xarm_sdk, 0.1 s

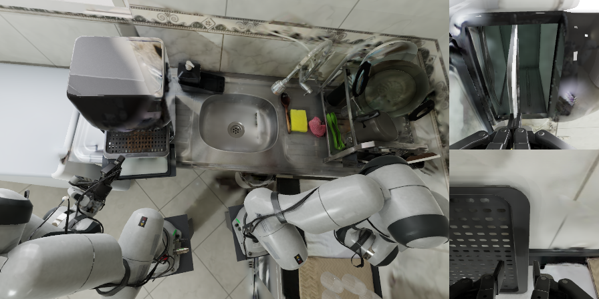R -130 -808 43, -13 -58 -80, -98 21 0, 40. L 343 312 145, 79 -61 -1, -2 -5 100, 4. Camera 97 -13 1014, 25 -12 -96, -16 -98 8
right.set_servo_cartesian([-130.2, -808.4, 43.5, 180.0, -36.6, -102.2])
right.set_gripper_position(381)
left.set_servo_cartesian([342.7, 311.5, 144.7, 90.5, -2.9, 52.5])
left.set_gripper_position(35)

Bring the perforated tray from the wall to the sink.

right.set_servo_cartesian([-136.7, -821.4, 31.3, 179.6, -36.5, -101.7])
right.set_gripper_position(377)
left.set_servo_cartesian([379.9, 310.5, 141.7, 90.3, -1.4, 52.0])
left.set_gripper_position(2)
